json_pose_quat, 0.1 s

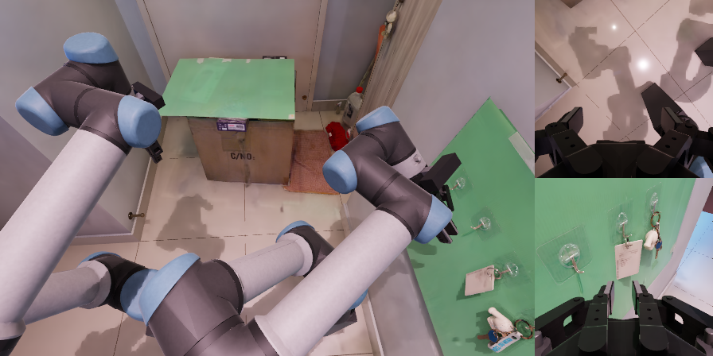R 53 -440 305, -65 -54 -54, -64 77 0, 21. L 327 257 298, 1 2 -100, -66 -75 -2, 85. Camera -161 -45 847, 57 -3 -82, -6 -100 -1
{"right": {"position": [0.053, -0.440, 0.305], "rotation": [0.450, 0.299, -0.826, 0.162], "gripper": 0.021}, "left": {"position": [0.327, 0.257, 0.298], "rotation": [0.009, -0.937, 0.350, 0.000], "gripper": 0.085}}

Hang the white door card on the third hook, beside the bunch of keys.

{"right": {"position": [0.084, -0.422, 0.306], "rotation": [0.452, 0.299, -0.825, 0.163], "gripper": 0.062}}
